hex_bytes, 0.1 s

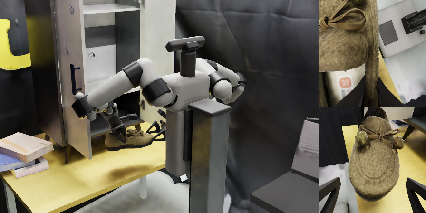R -43 793 1749, -89 28 -35, -37 0 93, 89. L -174 787 1671, 39 92 0, 26 -11 -96, 11. Base. Camera 968, 0 34 94, 100 0 0

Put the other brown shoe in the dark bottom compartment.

8167F585680B8167F9000800800800800800800FFF800800800
